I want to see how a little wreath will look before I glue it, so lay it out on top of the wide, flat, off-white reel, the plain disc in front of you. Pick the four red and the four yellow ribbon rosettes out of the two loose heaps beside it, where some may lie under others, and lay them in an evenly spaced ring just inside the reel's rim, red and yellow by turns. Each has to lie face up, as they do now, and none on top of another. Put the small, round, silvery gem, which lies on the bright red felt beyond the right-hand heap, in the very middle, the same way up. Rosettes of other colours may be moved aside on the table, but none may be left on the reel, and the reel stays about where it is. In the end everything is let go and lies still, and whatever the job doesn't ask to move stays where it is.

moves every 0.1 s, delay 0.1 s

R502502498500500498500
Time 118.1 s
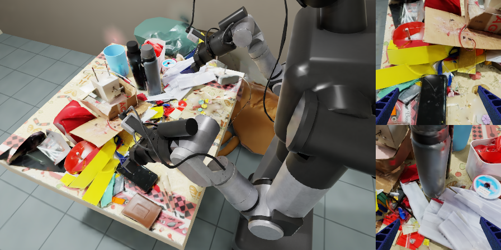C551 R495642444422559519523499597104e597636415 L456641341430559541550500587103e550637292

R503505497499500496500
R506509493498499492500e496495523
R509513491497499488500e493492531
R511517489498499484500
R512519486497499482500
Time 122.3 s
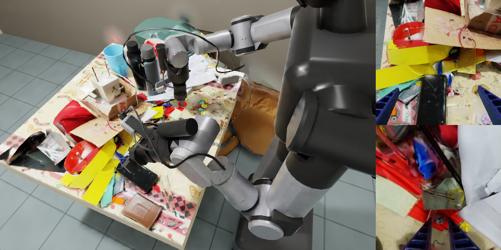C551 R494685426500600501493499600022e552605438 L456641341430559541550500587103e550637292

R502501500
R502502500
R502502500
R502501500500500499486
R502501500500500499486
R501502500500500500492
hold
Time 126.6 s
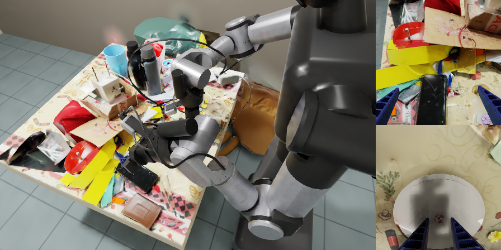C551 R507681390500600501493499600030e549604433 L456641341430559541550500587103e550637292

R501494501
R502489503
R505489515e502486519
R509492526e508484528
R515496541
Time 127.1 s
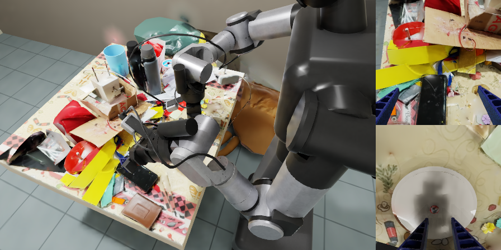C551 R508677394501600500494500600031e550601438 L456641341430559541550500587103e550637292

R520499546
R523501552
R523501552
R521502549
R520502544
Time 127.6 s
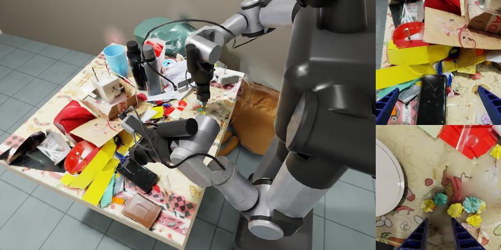C551 R518677419500600501493499600031e564596455 L456641341430559541550500587103e550637292

R515502532
R510502522
R504501509
R502500503
hold
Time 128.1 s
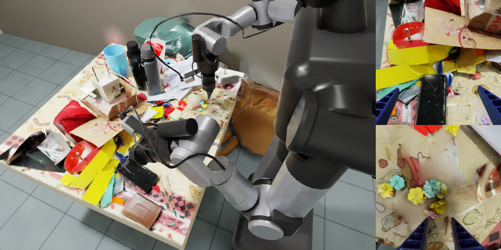C551 R524677432500600501493499600031e574592462 L456641341430559541550500587103e550637292

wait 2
R500500500500506500500
R500500500500513500500
R500507500500521500500
R501515500500527500500
R501518500500522500500
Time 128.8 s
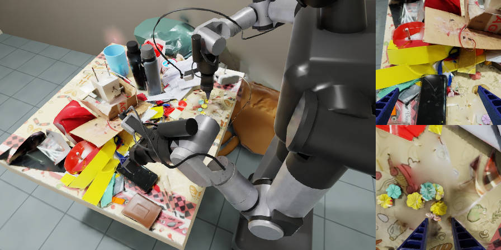C551 R524679432500600501517499598031e574594462 L456641341430559541550500587103e550637292

R501518500500516500500
R500512500500508500500
R500507500
R500503500
R501502500
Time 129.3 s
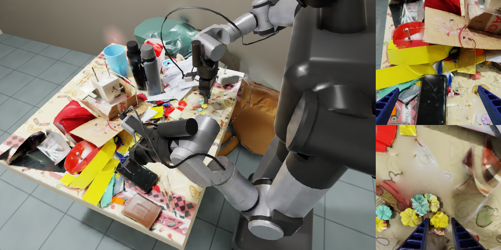C551 R524685432500600501536499593031e576597461 L456641341430559541550500587103e550637292

hold
hold
R500501500500500499479
R500501500500500499479
R500500500500500500488
R500499501500500500493
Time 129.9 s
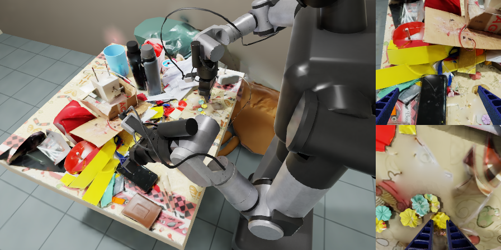C551 R524685432501600501536499593018e575598461 L456641341430559541550500587103e550637292

R499498501500500500493
R498496502500500500493
R496489504
R495483504
R494480496
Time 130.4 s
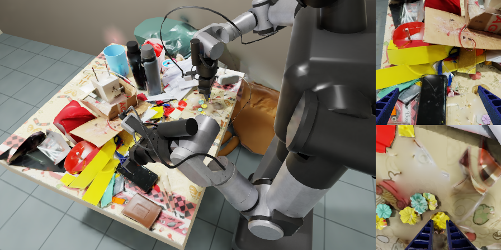C551 R523683433501600501536499593018e575596461 L456641341430559541550500587103e550637292

R493479489
R495487492
R497495496
hold
hold
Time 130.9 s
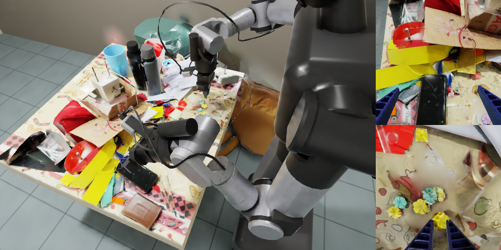C551 R522677430501600501536499593018e572594461 L456641341430559541550500587103e550637292

R497499493
R494498486
R489499474
R486499465
R483499455
R481500451
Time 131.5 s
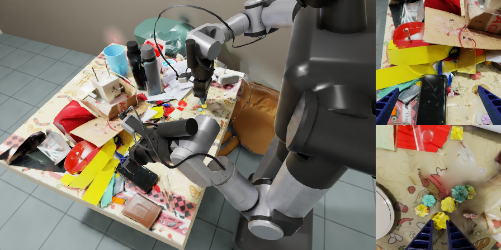C551 R517676418501600501536499593018e565597455 L456641341430559541550500587103e550637292

R480500447
R479500447
R480499450
R482500455
R485503464
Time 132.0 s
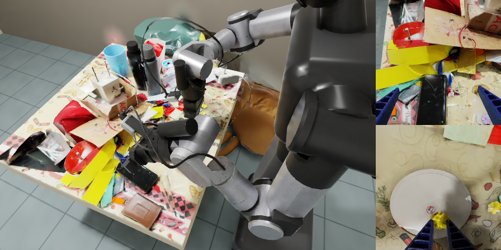C551 R507676390501600501536499593018e549601437 L456641341430559541550500587103e550637292

R488506471e484495475
R493509484e490495486
R496511495
R499508500
R500505499
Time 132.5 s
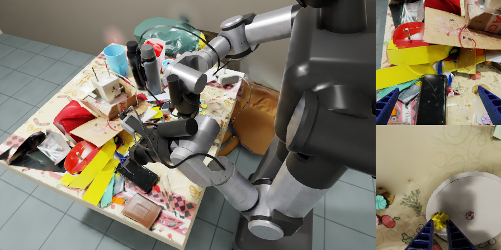C551 R503680380500600501536499593018e543600427 L456641341430559541550500587103e550637292

R501503500
hold
hold
hold
hold
R500500500500500500514
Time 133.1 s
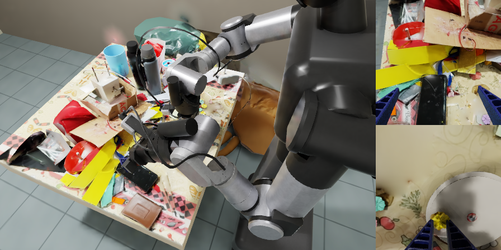C551 R503681380501600501536499593018e543601426 L456641341430559541550500587103e550637292

R500499500500500500513
R500500500500500500508
hold
R500494502
R501489503
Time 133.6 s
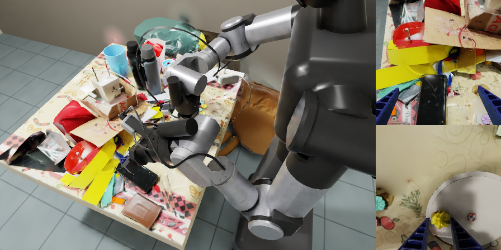C551 R504680380501600501536499593029e544601428 L456641341430559541550500587103e550637292

R505488515500501500500e503490519
R511491526499502500500e510490530
R517496541500503501500
R523499547500503500500
R524501548500503500500
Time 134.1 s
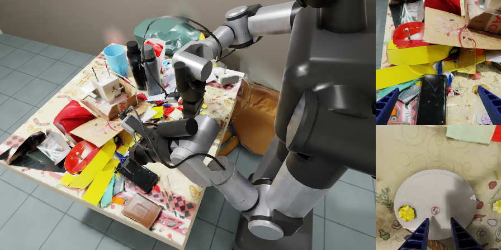C551 R509677394501600501539499592029e549597440 L456641341430559541550500587103e550637292

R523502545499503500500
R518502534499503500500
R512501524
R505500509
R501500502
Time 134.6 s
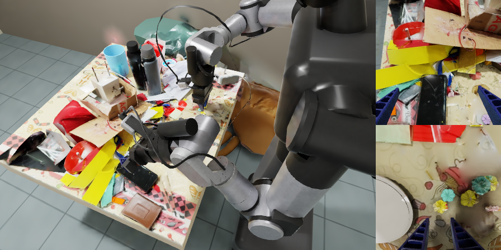C551 R518677413501600501544499590029e562595454 L456641341430559541550500587103e550637292

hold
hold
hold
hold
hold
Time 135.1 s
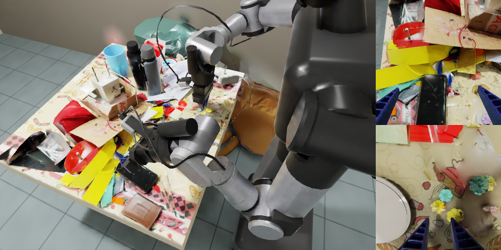C551 R518677413501600501544499590029e563595455 L456641341430559541550500587103e550637292

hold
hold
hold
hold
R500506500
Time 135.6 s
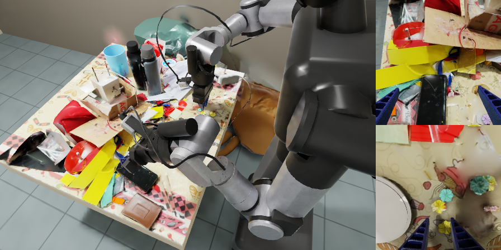C551 R518677413500600500544499590029e563595455 L456641341430559541550500587103e550637292

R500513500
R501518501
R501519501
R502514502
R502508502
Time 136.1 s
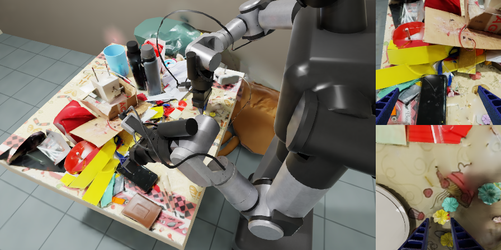C551 R517683412500600500543500590029e563598453 L456641341430559541550500587103e550637292

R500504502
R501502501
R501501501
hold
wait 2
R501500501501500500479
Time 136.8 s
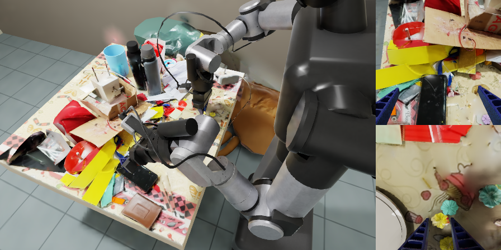C551 R518685412500600500543500590029e563599453 L456641341430559541550500587103e550637292

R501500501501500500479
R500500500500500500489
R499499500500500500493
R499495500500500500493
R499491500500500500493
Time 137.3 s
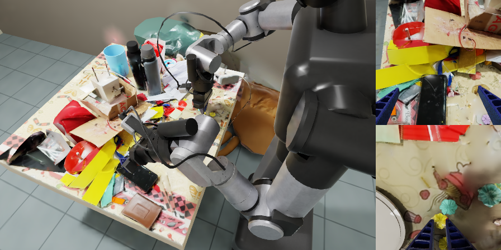C551 R518685413501600501543499590016e563598453 L456641341430559541550500587103e550637292

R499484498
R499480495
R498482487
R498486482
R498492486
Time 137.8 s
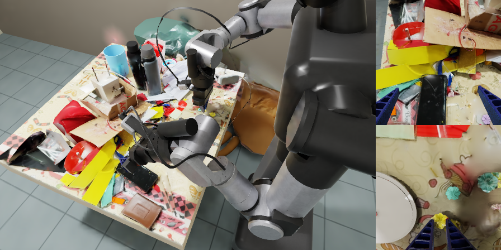C551 R518678409501600501544499590016e561596453 L456641341430559541550500587103e550637292

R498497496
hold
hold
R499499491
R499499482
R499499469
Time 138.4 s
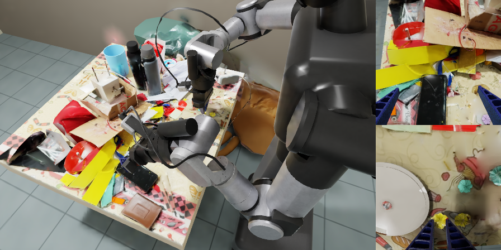C551 R518676404501600501544499590016e558597450 L456641341430559541550500587103e550637292

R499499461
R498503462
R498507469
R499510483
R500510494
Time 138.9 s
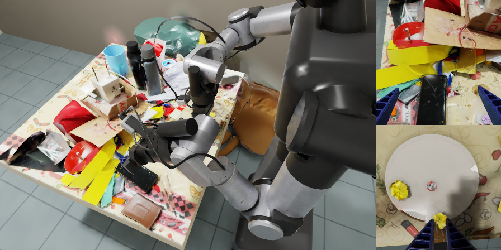C551 R517678387500600500543499590016e551600440 L456641341430559541550500587103e550637292

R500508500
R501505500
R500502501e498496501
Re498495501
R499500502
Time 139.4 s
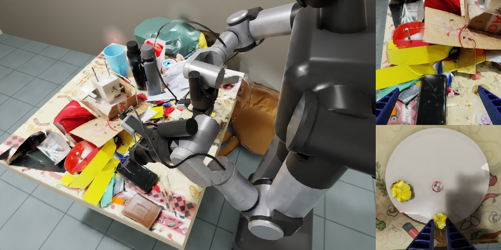C551 R517680386501600500543499590016e550601439 L456641341430559541550500587103e550637292

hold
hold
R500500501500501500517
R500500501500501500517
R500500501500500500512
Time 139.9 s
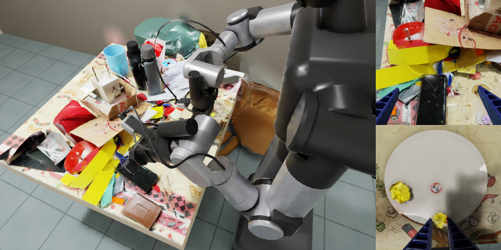C551 R517680386501600501544499590026e550600439 L456641341430559541550500587103e550637292

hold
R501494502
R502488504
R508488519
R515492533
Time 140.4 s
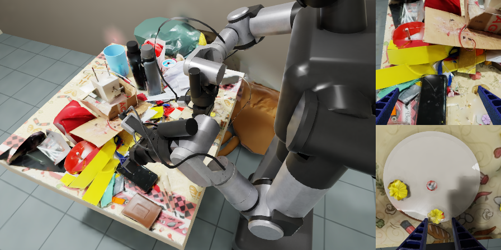C551 R518678388501600501544499590032e552599442 L456641341430559541550500587103e550637292

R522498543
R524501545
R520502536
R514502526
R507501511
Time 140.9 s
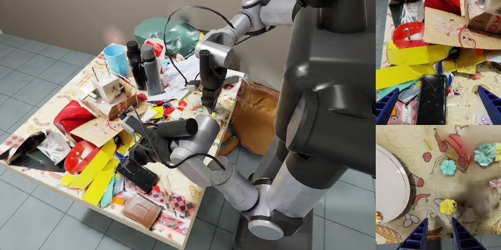C551 R527677409500600501544499590032e565595456 L456641341430559541550500587103e550637292

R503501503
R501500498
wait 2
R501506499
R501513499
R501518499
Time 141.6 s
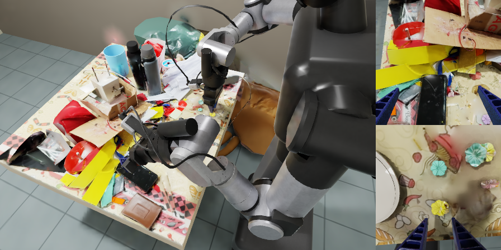C551 R528679411500600501544499590032e567594458 L456641341430559541550500587103e550637292

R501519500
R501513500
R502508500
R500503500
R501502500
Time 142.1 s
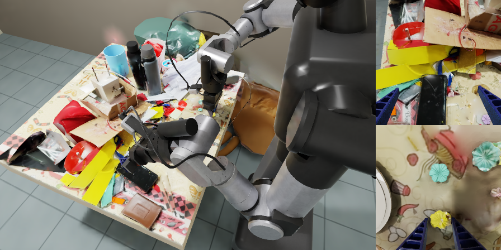C551 R528685410500600501544499590032e568597457 L456641341430559541550500587103e550637292

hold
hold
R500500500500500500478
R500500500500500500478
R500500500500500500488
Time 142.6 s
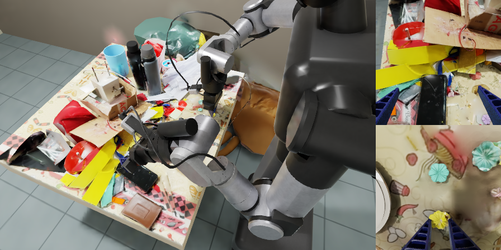C551 R528685410500600501544499590021e568598457 L456641341430559541550500587103e550637292

R500500500500500500491
R500495500500500500491
R500491500500500500491
R496484499
R494479497
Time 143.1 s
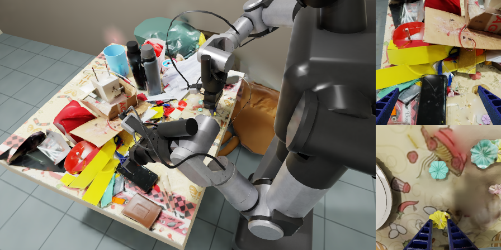C551 R529683410501600501544499590020e567597457 L456641341430559541550500587103e550637292

R486481494
R481485492
R487492494
R495497499
hold
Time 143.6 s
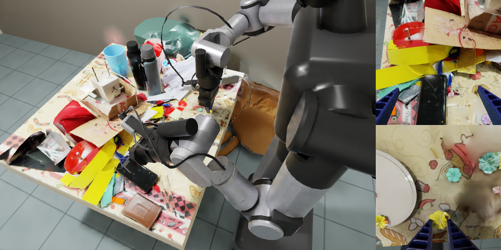C551 R523676407500600500544499590020e562595454 L456641341430559541550500587103e550637292

hold
R489499495
R479499489
R463498481
R452498477
R451501477
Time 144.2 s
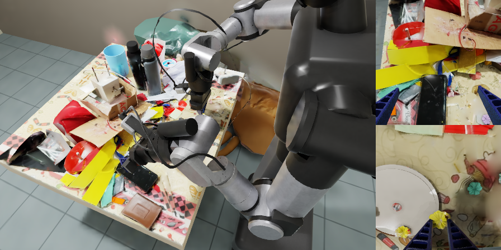C551 R513676401501600500543499590020e555595447 L456641341430559541550500587103e550637292

R455504479
R472508488
R487510496
R496509501
R499505499
